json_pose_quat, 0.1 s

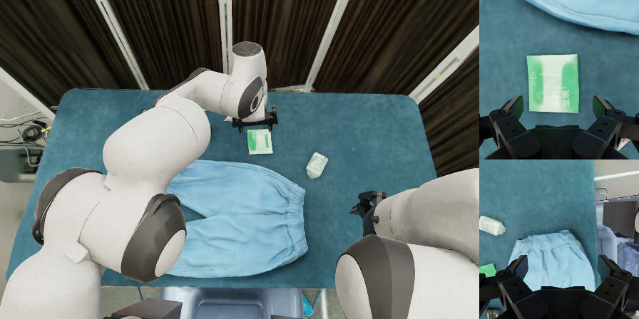R 331 -253 312, 0 2 -100, -100 3 0, 85. L 674 -31 66, -12 -15 -98, -15 98 -13, 85. Camera 252 -17 865, 36 3 -93, 12 -99 1
{"right": {"position": [0.331, -0.253, 0.312], "rotation": [0.008, -0.695, 0.719, 0.007], "gripper": 0.085}, "left": {"position": [0.674, -0.031, 0.066], "rotation": [0.065, 0.072, -0.993, 0.068], "gripper": 0.085}}

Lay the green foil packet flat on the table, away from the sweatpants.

{"left": {"position": [0.675, -0.032, 0.062], "rotation": [0.066, 0.071, -0.993, 0.066]}}
